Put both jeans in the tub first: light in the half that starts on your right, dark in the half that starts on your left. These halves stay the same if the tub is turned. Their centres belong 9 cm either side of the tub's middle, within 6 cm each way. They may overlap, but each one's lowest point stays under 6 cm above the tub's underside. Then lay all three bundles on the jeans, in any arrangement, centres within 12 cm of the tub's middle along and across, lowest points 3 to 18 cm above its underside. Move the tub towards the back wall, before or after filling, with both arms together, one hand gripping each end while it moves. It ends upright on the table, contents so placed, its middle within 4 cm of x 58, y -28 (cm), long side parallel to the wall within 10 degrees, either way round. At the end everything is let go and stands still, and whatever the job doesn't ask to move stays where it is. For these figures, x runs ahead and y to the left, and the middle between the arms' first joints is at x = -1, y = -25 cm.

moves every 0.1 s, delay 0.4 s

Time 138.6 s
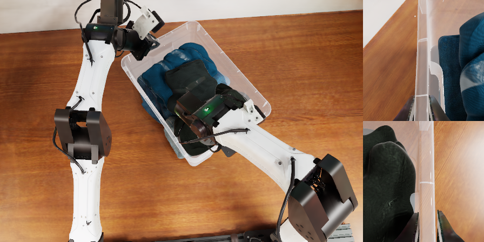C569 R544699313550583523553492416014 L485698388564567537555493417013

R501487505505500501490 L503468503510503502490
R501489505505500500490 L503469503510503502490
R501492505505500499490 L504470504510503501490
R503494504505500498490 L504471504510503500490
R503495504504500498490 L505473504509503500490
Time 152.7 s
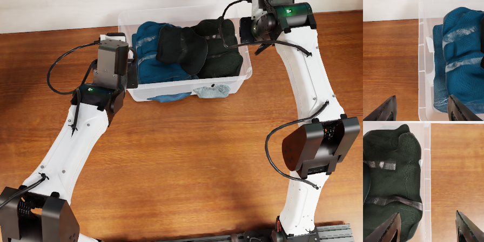C569 R552677379498585553600497507047 L461677356493565576600503507047

hold
hold
hold
hold
hold
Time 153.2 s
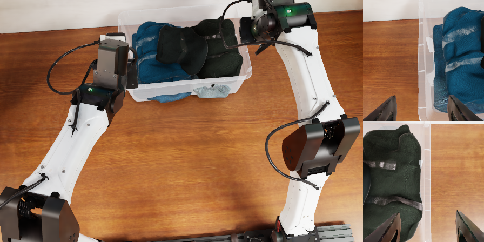C569 R552677379498585553600497508047 L461677356493565576600503507047

hold
hold
hold
hold
hold
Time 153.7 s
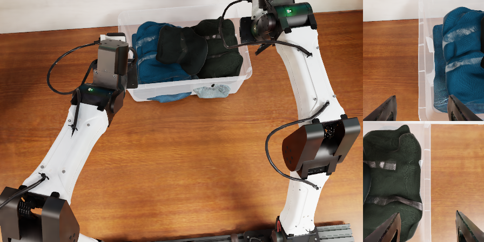C569 R552676379498585553600497508047 L461677356493565576600503507047

done
